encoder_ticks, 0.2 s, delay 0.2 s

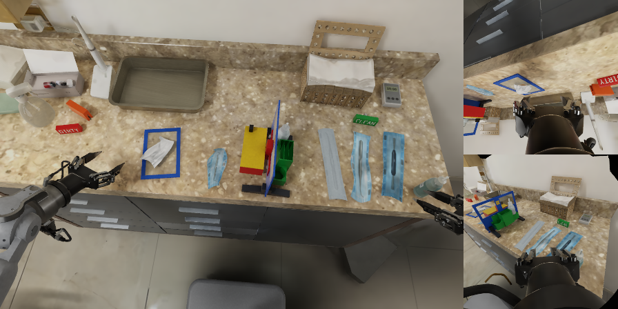R joints -28 -37 -6 96 89 -21 -58, 422 -435 141, 62 48 -61, 61 -80 -1, 38. L joints 26 28 6 -112 79 -24 -19, 492 400 77, 79 -29 -55, 37 93 3, 80. Camera 176 24 821, 43 3 -90, 8 -100 0
1726,1624,1980,3141,3061,1809,1383,38,2338,2364,2118,771,2952,1776,1832,80

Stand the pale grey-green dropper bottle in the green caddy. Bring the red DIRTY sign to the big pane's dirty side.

1694,1616,1962,3080,3069,1821,1380,38,2352,2377,2150,787,2907,1808,1905,81
